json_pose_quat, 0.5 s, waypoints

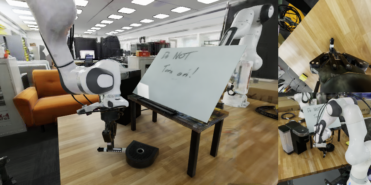R 497 -78 35, -16 -13 -98, 80 56 -21, 14. Camera 195 -475 405, 75 60 -28, 63 -78 0
{"arm": {"position": [0.497, -0.078, 0.035], "rotation": [0.042, -0.458, -0.883, 0.097], "gripper": 0.014}}

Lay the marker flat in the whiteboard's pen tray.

{"arm": {"position": [0.488, -0.077, 0.049], "rotation": [0.053, -0.456, -0.883, 0.101], "gripper": 0.000}}
